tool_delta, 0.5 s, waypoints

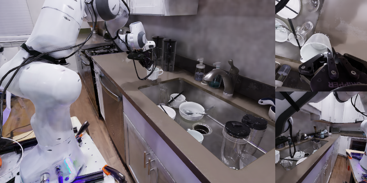R 74 394 1094, 26 95 18, -73 6 68, 7. Camera 471, -1 46 89, 100 2 0

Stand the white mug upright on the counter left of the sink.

R478538509502500497494
